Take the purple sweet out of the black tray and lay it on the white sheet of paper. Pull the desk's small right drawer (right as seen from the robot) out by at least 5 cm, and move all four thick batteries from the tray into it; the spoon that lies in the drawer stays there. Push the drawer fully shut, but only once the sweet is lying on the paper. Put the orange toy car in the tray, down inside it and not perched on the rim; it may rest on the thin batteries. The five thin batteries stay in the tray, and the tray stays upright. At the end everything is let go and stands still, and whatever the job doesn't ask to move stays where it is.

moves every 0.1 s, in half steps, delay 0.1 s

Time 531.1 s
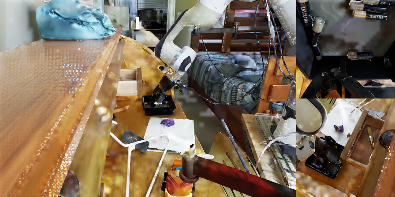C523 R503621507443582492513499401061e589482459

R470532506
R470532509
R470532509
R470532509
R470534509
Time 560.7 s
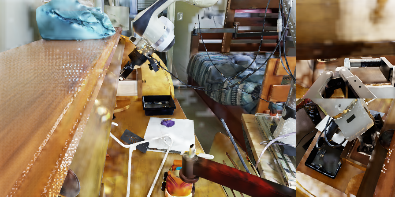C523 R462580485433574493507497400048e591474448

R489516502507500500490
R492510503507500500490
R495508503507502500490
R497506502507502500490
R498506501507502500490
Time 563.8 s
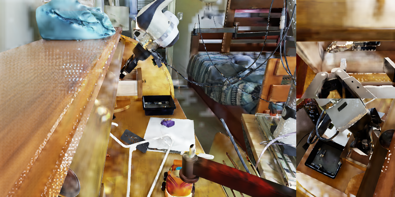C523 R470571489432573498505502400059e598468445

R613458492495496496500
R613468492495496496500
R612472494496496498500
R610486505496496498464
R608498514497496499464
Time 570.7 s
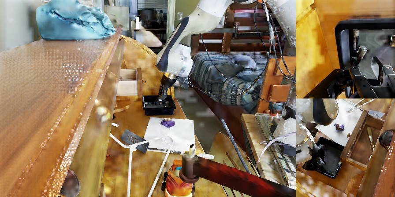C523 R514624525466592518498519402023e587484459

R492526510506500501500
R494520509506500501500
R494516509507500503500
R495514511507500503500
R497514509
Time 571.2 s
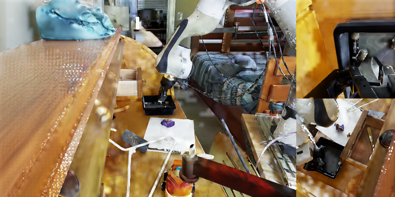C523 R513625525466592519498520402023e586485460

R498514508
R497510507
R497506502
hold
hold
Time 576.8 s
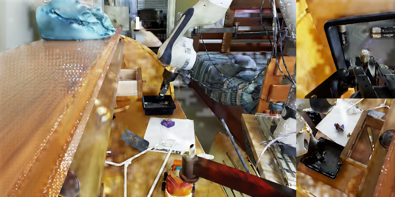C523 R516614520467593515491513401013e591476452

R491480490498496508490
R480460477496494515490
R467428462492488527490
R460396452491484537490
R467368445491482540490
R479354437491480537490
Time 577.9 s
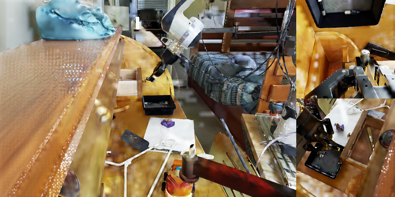C523 R502579503436577498503500400013e609462446

R459384421501492512490
R440422437501496504490
R426458448
R422482466
R413506486
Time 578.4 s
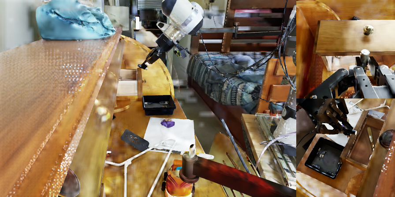C523 R490563491432573494508499400013e613459439

R407522498
R403530503
R402542506
R405546506
R428538508
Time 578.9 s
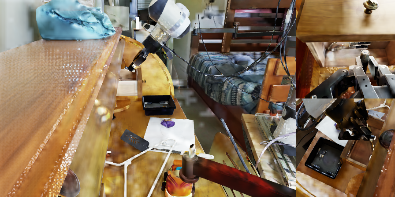C523 R475568488433574494508499400013e604464444

R438540508
R449538510
R455534509
R462530509
R468524507
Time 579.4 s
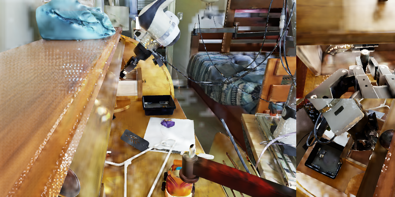C523 R466575488433574494508499400013e596470449

R473520506
R477516506
R479514505
R481514503
R482514505
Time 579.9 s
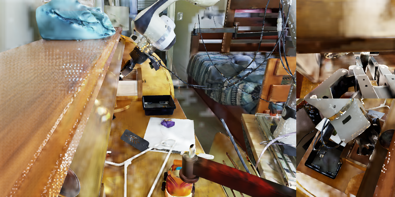C523 R463578488432573493508499400013e593474451

R483512504
R487508506
R492504506
R494502506
R496500505
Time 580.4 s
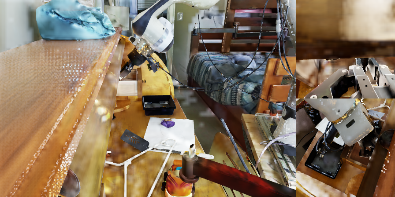C523 R461580488432573494508499400013e591475451

R498500504
hold
hold
hold
hold
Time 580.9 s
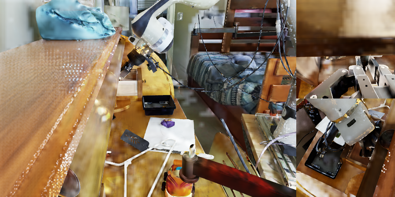C523 R461580489432573495507500400013e591475451

hold
R501502502500500500514
R500502500500500500514
R500500500500500500514
R500500500500500500506
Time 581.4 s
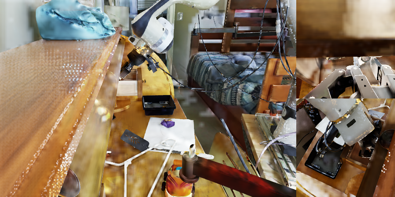C523 R461580489432573495507500400027e591475451

hold
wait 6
R520480501
R537460501
R569434502
R599416500
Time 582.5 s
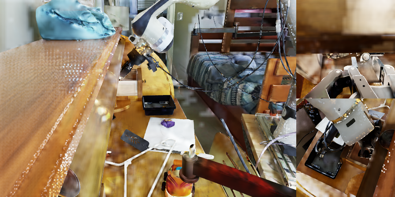C523 R461577490432573497506501400027e593473450

R622420495
R634434487
R636450480496496498500
R611468475497494499500
R609480479497492499490
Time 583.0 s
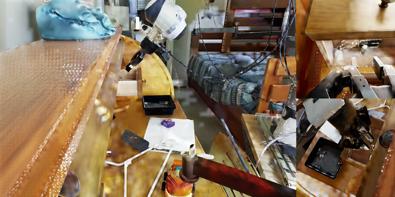C523 R478566493432573498504501400027e605464444

R610490484497492499490
R619494490498492501492
R600494491500494500500
R592508501501494502500
R586522509499494503500
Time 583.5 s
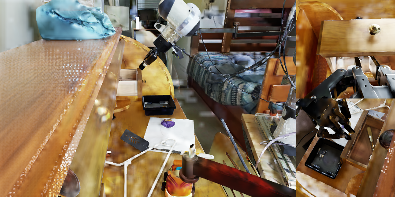C523 R492566494433574497504500400016e612459440

R586540519499494503500
R570534518499494503500
R557542524505496497500
R545552527512500489500
R535556527514502488500
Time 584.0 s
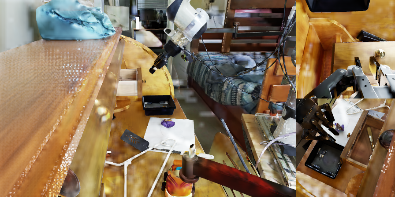C523 R504573501434575499504502400016e614459441

R528572534521504481500
R519582538525506476500
R511578534523504477500
R506580537523508477500
R504582545525510476500
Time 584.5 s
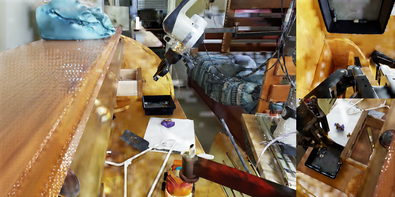C523 R508586508445583513500516401016e608463445

R507574546523512477500
R511576545521512478500
R520578547523512477500
R525576548524512479500
R534578550524512479500
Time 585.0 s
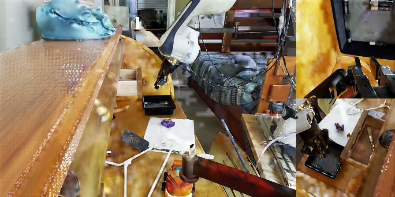C523 R510598515458586528497529404016e597469447

R537576547523512480500
R539568544519510482500
R535558541516510484500
R527544533511508488500
R523534528510506491500
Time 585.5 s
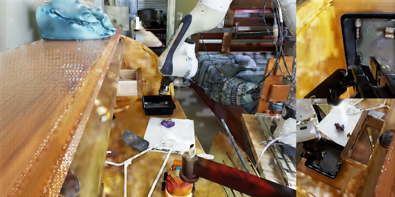C523 R517611523471586542496542409016e584478442

R520528523509506492500
R522526519507506493500
R521526517506506494500
R519524514504506495500
R521524513504506495500
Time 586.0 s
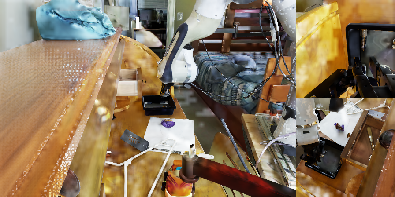C523 R519615526475585546497547412016e578483439

R522522514504506495500
R521522513504506495500
R518518509502506496500
R516514506502506499500
R514510503
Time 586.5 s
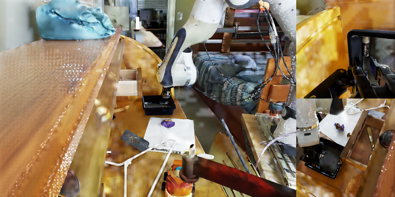C523 R520617527478585548497549413016e576485438

R514508503
R513506501
R512508499
R512506499
R509506499
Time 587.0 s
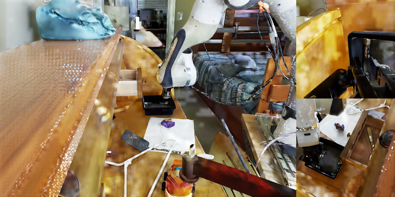C523 R521617528478584549496549413016e575486438

R506504498
hold
hold
hold
hold
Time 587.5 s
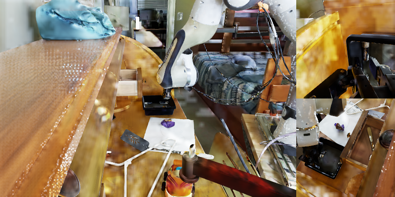C523 R521618527479585549495549413016e575486438

hold
hold
hold
hold
hold
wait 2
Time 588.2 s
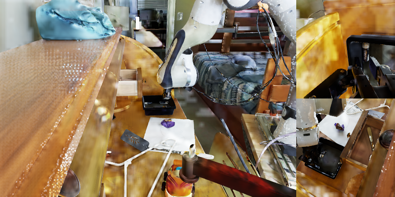C523 R522618528479585549495549413016e575486438

hold
R499506503
R498514508
R499522513
R498526516
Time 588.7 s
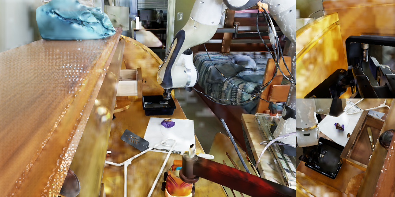C523 R522619528479585549495549413016e575486440

R497524517
R493526514
R491526511
R490526509
R490526509
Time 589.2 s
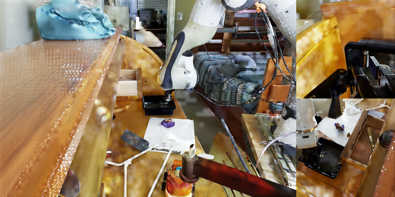C523 R523622529479585548494548413016e575488443

R490528509
R490526509
R492522510
R492516510
R491512508
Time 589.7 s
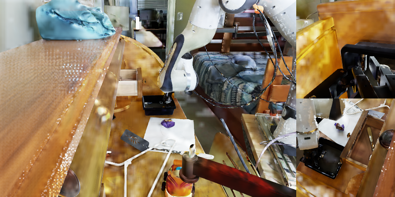C523 R523625529479585548495549413016e575490444

R491510508
R490510507
R493510507
R496510505
R498506504
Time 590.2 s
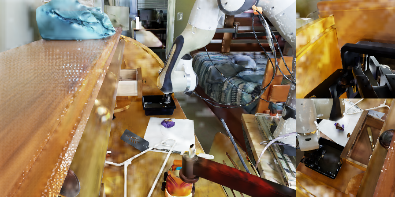C523 R522626529479585548496549413016e574491445

hold
hold
hold
hold
hold
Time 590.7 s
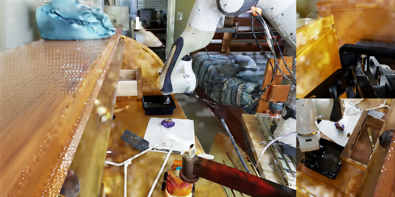C523 R521626530478584549495549413016e574491445

R502502496
R503506491
R503506483
R503506476
R505508468
R505508461
R505508461
R507508464
R508500468
R509492470
